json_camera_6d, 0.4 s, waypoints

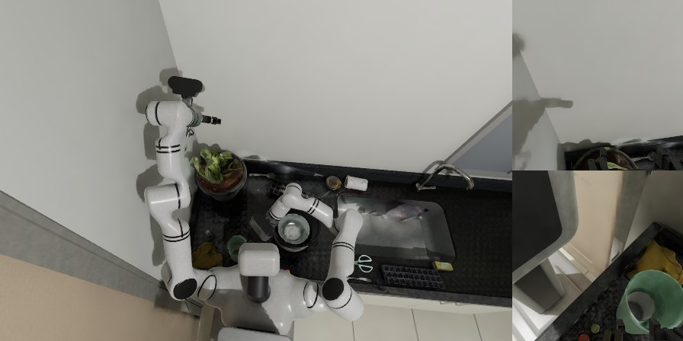R -18 305 1157, -43 69 58, -64 -69 34, 32. L -167 -180 980, 14 -13 98, 97 20 -11, 62. Camera 1358, 2 -50 -86
{"right": {"position": [-0.018, 0.305, 1.157], "rotation": [-0.639, 0.222, -0.736, -0.635, -0.692, 0.343], "gripper": 0.032}, "left": {"position": [-0.167, -0.180, 0.980], "rotation": [0.178, -0.971, -0.158, 0.974, 0.196, -0.111], "gripper": 0.062}}

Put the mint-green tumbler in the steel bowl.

{"right": {"position": [-0.042, 0.334, 1.168], "rotation": [-0.632, 0.234, -0.739, -0.646, -0.686, 0.334], "gripper": 0.034}, "left": {"position": [-0.167, -0.180, 0.980], "rotation": [0.178, -0.971, -0.158, 0.974, 0.196, -0.111], "gripper": 0.062}}
